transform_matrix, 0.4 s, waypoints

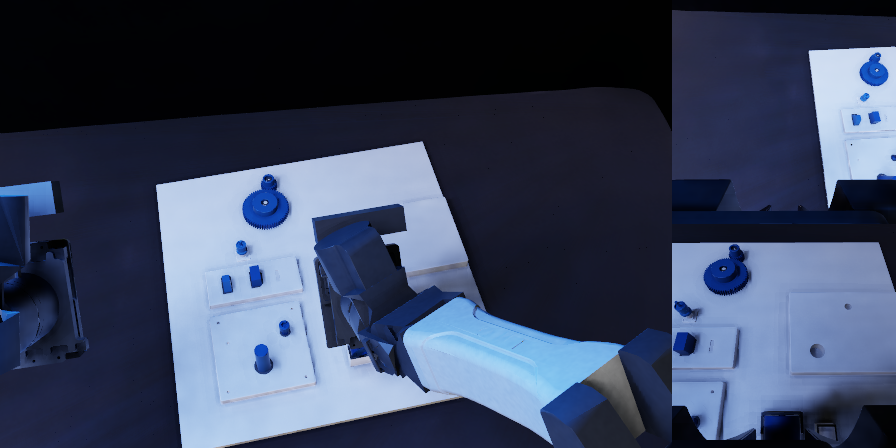R 401 -86 42, 69 4 -72, 6 -100 0, 42. L 346 210 190, 63 1 -78, 2 -100 0, 23. Camera -3 3 823, 57 -9 -82, -15 -99 0
right matrix: 0.722 0.063 0.689 0.401 0.045 -0.998 0.044 -0.086 0.691 -0.001 -0.723 0.042; gripper: 0.042
left matrix: 0.778 0.017 0.628 0.346 0.013 -1.000 0.010 0.210 0.629 0.000 -0.778 0.190; gripper: 0.023

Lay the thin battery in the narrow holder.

right matrix: 0.685 0.072 0.725 0.392 0.037 -0.997 0.065 -0.114 0.728 -0.018 -0.686 0.099; gripper: 0.038
